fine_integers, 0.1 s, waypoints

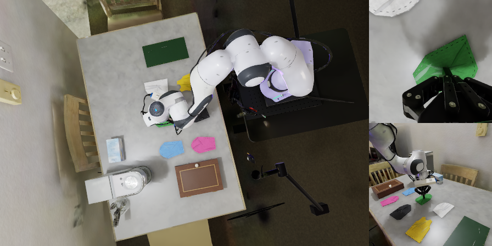R 650 31 21, 0 0 -100, -84 54 0, 1. Camera 574 223 1414, -2 -10 -99, -97 23 0
65032,3145,2080,14983,-27580,10,93

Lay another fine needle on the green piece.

64968,3104,2251,15011,-27588,-58,2177
